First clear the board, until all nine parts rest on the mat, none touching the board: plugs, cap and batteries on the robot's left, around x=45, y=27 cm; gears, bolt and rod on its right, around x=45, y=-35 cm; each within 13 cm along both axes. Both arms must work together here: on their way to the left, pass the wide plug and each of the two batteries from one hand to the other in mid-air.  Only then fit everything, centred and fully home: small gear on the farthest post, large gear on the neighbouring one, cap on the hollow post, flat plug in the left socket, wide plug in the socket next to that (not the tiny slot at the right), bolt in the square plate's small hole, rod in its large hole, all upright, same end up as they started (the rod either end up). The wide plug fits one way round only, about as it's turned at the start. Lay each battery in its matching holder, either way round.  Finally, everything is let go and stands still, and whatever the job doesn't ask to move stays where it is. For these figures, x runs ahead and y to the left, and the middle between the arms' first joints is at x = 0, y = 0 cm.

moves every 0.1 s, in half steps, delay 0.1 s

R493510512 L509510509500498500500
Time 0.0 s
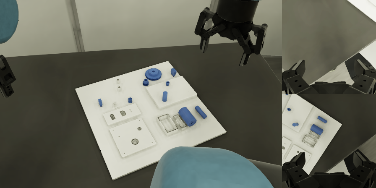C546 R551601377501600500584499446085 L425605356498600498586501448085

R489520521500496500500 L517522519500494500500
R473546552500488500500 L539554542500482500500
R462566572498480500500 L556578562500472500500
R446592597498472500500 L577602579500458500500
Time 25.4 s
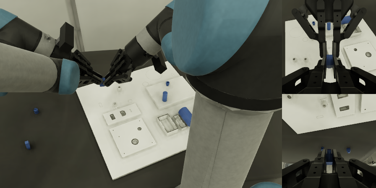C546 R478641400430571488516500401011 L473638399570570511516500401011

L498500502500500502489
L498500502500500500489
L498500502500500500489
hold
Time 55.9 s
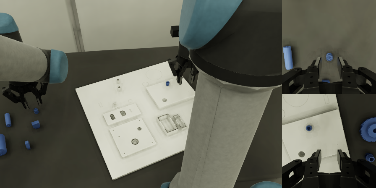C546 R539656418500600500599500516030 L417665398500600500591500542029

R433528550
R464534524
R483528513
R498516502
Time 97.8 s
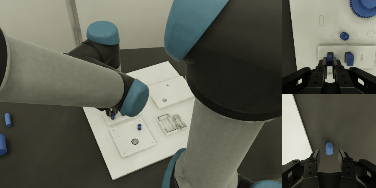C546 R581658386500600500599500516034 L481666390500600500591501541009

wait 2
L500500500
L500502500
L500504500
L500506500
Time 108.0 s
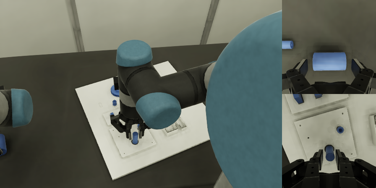C546 R500663366500600500599500516024 L399669364501600500541499409076

L500498500500498500484
L500498500500500500495
L500498500500500500492
L500496500
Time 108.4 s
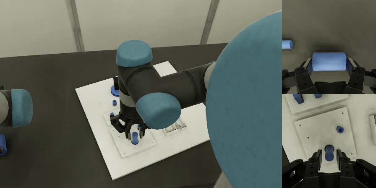C546 R500663366500600500599500516027 L399669364501600499542499409059

L500496500502500500484
L500496502502500500487
L500498502502500500487
L500498500500500500487
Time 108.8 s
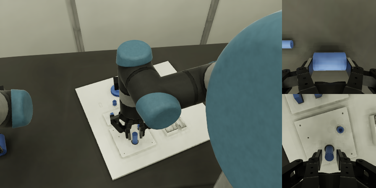C546 R500663366500600500599500516027 L399669364501600500542500409055

hold
hold
hold
hold
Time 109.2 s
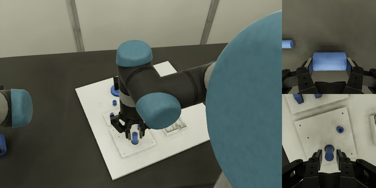C546 R500663366500600500599500516027 L399669363501600500542500409055

R500478500 L500486502
R500458500 L500472502
R522436505500504500500 L508434502
R543430511500506500500 L514406503
R587424519502516500500 L566410510
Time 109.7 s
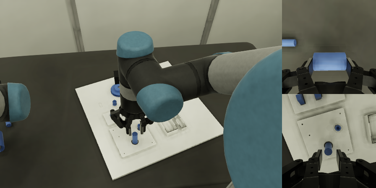C546 R502656366500600499599500515027 L400662364501600500542500409055

R613424525502522500500 L611436517
R634424530502532500540 L653472523
R636424530500534500540 L655486523
R636424530500538500540 L657498524
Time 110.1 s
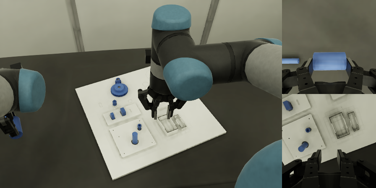C546 R521643371500600500600500501036 L419651367501600500542500409055

R637424528500540500540 L655500521
R637424528502540500531 L655502520
R637424528502540500518 L657502522
R631428528502534500506 L657502522
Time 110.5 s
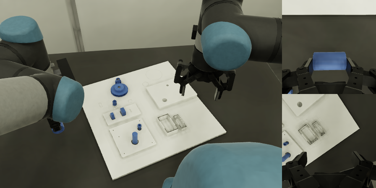C546 R546630376500600500597500476082 L447651371501600500542500409054

R623432526500530500500 L657500524
R603442522500520500500 L657502524
R585452517500516500500 L657502524
R555468511500510500500 L657502524
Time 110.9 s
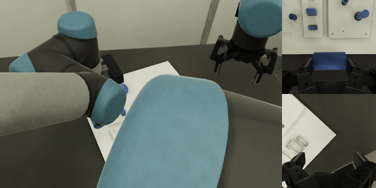C546 R566619380500600500592500460085 L475651375501600500542500409054

R538478508500506500500 L657502522
R516490503 L657504522
R510496501 L655506521
L639514519
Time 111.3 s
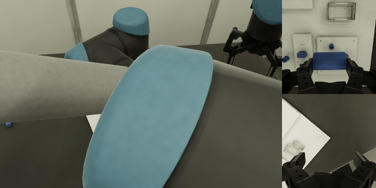C546 R572615381500600500590500457085 L503651379501600501542500409054

L623524518
L585542511
L558554508
L524552501
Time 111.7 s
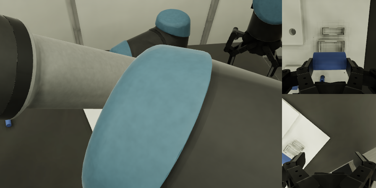C546 R573615381500600500590500457085 L522654382501600500542500409054

L512542501
L502524498
L500514498
L500506498
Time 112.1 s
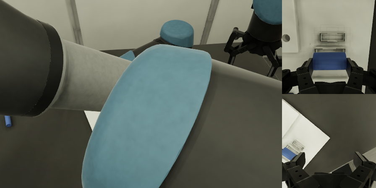C546 R573615381500600500590500457085 L525661382501600500542500409054

L500506498
L500506498
hold
hold
hold
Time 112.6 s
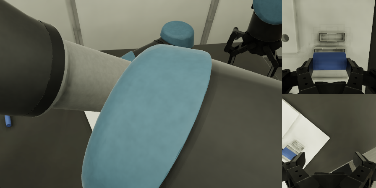C546 R573615381500600500590500457085 L525661382501600500542500409054

L498502498
L496504498
L498506500
L500506500
L500506500
L500506500
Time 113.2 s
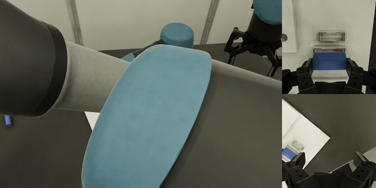C546 R573615381500600500590500457085 L524662382500600500542500409054

L500504502
hold
hold
hold
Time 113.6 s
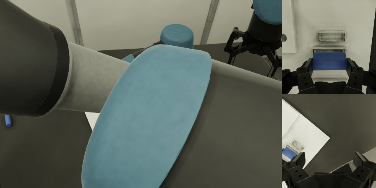C546 R573615381500600500590500457085 L525663382500600500542500409054

L500506500
L500512500
L500518500
L500518502
L498516500
L498514500
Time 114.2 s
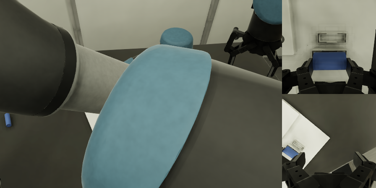C546 R573615381500600500590500457085 L525666382501600500542500409055

L498510500
L500506500
hold
hold
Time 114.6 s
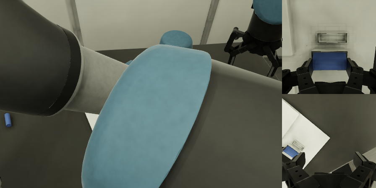C546 R573615381500600500590500457085 L525667382501600500542500409054

L500502500500502502514
L500500500500502502512
L500500500500502500512
hold
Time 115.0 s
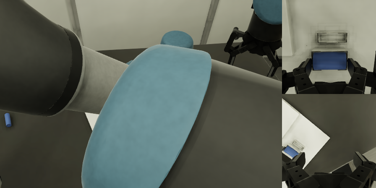C546 R573615381500600500590500457085 L524668382500600500541500409065

hold
hold
hold
L500484502
L500468502
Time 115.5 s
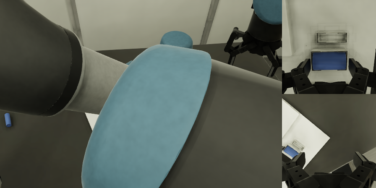C546 R573615381500600500590500457085 L524668382500600500541500409066

L462458504
L426458505
L375474508
L355488509
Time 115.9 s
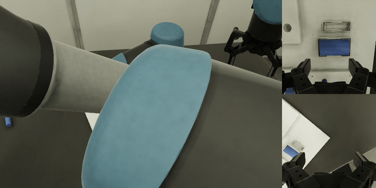C546 R573615381500600500590500457085 L516661382500600500541500409066

L339500508
L341498508
L341498508
L339500508
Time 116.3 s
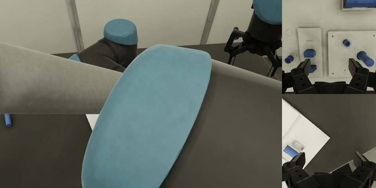C546 R573615381500600500590500457085 L489661384500600500541500409066

L339500508
L341500508
L341500508
L341500508
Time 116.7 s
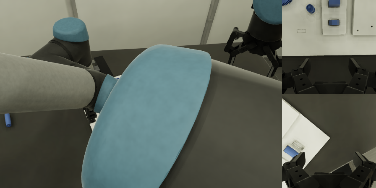C546 R573615381500600500590500457085 L460661386500600500541500409066

L339500508
L339500508
L341500506
L341502508
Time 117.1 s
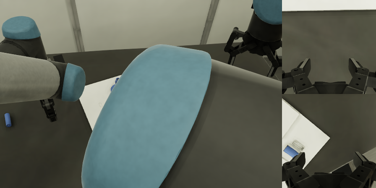C546 R573615381500600500590500457085 L431661387500600500541500409066

L349502509
L353504509
L385518505
L410532502
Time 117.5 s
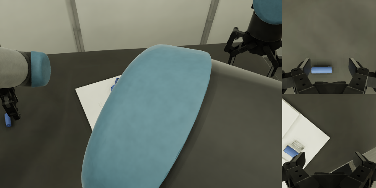C546 R573615381500600500590500457085 L404661389500600500541500409066

L456538501
L480534501
L500520502
L500512500
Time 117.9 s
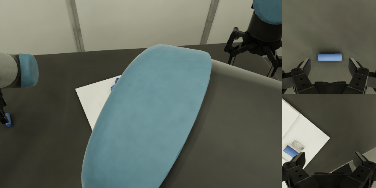C546 R573615381500600500590500457085 L396666389500600500541500409066

hold
L500504498
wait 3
L500510498
L500518498
L502522498
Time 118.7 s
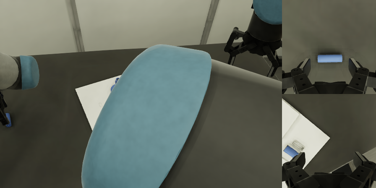C546 R573615381500600500590500457085 L396668389500600500541500409066

L502518500500498500500
L500514500
L500510500
L500506498498500500490
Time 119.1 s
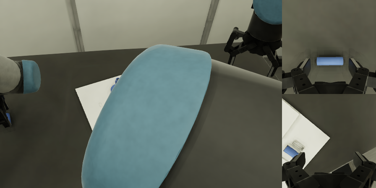C546 R573615381500600500590500457085 L396671389500600500541500409066

L502502498498500500490
L502500500500500500485
L502498500500500500494
L500498500500500500492
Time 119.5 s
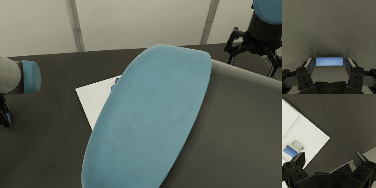C546 R573615381500600500590500457085 L396672389500600500542500409053

hold
L500496502502500500484
L502496502502500500486
L500496502500500500488
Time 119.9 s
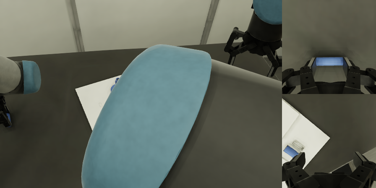C546 R573615381500600500590500457085 L396671389500600500542500409046

L500498500500500500489
L500498500500500500489
L500500500500500500489
hold
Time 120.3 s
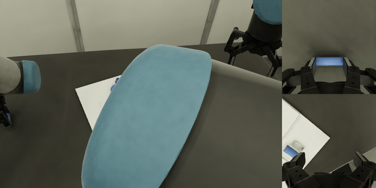C546 R573615381500600500590500457085 L396671389500600500542500409045

hold
L500486500
L500472500
L524440499
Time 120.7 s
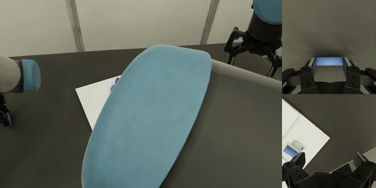C546 R573615381500600500590500457085 L396671389500600500542499409045

L546422499
L598432498
L632458498
L660486498
